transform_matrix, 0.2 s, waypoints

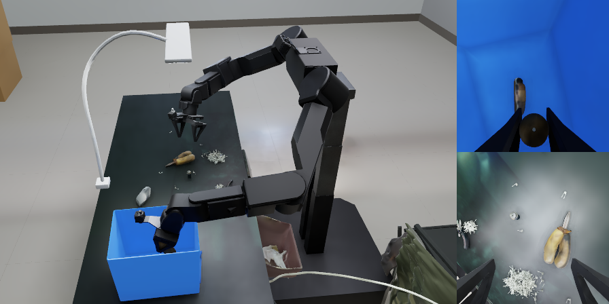R 442 -71 142, 14 37 -92, 69 -70 -18, 89. L 539 463 93, 37 -7 -93, -18 -98 0, 28. Camera 432 1384 1056, -9 -82 -56, -99 11 0
right matrix: 0.710 0.690 0.143 0.442 0.608 -0.702 0.369 -0.071 0.355 -0.175 -0.918 0.142; gripper: 0.089
left matrix: 0.913 -0.179 0.365 0.539 -0.165 -0.984 -0.071 0.463 0.372 0.004 -0.928 0.093; gripper: 0.028

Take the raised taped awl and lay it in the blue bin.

right matrix: 0.750 0.648 0.135 0.447 0.596 -0.749 0.289 -0.078 0.288 -0.136 -0.948 0.140; gripper: 0.090
left matrix: 0.922 -0.165 0.350 0.536 -0.153 -0.986 -0.062 0.469 0.355 0.004 -0.935 0.081; gripper: 0.001
